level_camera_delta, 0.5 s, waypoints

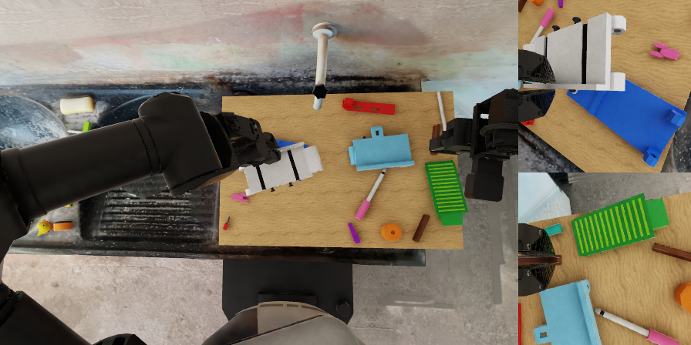R 358 767 143, 2 100 0, -99 2 15, 7. L -23 717 138, 37 93 7, -28 4 96, 6. Camera 890, -9 99 12, 100 9 0

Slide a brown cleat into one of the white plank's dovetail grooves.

R332440484500469516493 L500500500500500500494
